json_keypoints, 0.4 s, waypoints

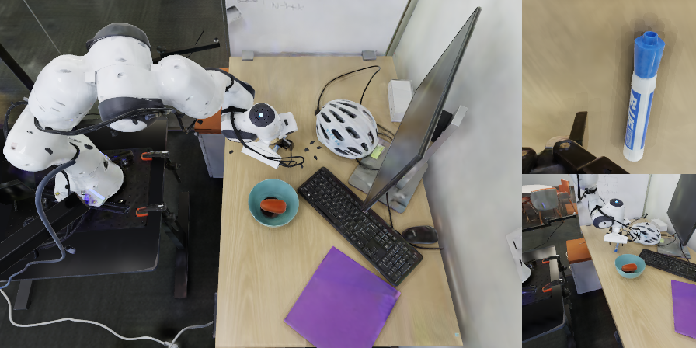R 613 128 35, 19 30 -94, -83 55 1, 87. Camera 497 -539 1104, 4 45 -89, 100 -8 0
{"arm": {"points": [590.9, 92.5, 147.5, 657.9, 98.6, 34.6, 568.5, 157.8, 35.7]}}

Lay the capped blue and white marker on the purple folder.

{"arm": {"points": [598.1, 97.3, 132.8, 666.2, 100.8, 20.3, 577.4, 161.8, 20.0]}}
